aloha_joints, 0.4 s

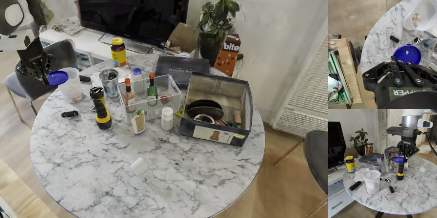R joints 55 -7 -23 -144 -6 139 128, 390 246 253, 0 1 -100, 100 -5 0, 2. Camera 133 -467 742, 58 41 -70, 60 -80 2
[0.953, -0.124, -0.394, -2.508, -0.099, 2.428, 2.238, 0.03]

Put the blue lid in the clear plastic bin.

[0.884, -0.121, -0.457, -2.482, -0.101, 2.405, 2.152, 0.00]
